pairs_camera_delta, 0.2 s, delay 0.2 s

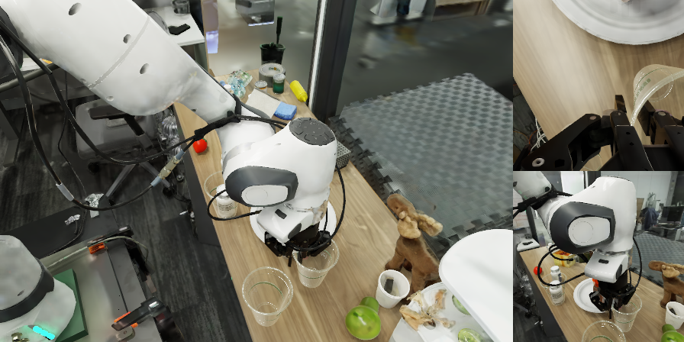R 81 189 758, 0 73 69, 100 0 0, 13. Camera 742, 0 -71 -70

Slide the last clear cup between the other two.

position x=-95 y=-33 z=+23 rotation rx=+1.0 ry=+14.6 rz=+14.2 grip=-1
